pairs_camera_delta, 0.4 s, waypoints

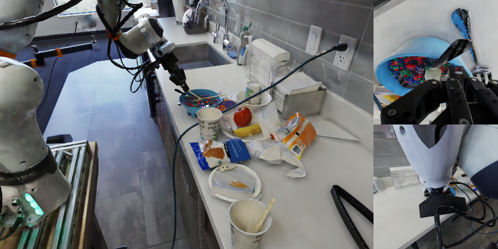R -4 -162 1111, 54 81 23, 30 -44 85, 8. Camera 560, -5 -83 -55

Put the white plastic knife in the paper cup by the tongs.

position x=-54 y=-38 z=-4 rotation rx=+0.0 ry=+0.0 rz=+0.2 grip=-8
